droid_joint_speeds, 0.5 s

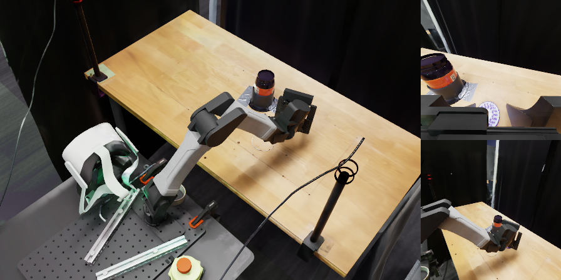R joints -14 129 82 22 -34 -15, 583 -53 47, 86 37 -35, 40 -92 1, 74. Camera -297 -553 1137, 43 45 -78, 73 -69 0

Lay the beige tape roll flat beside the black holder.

[0.00, -0.01, 0.00, -0.02, 0.01, 0.00, 0.00]
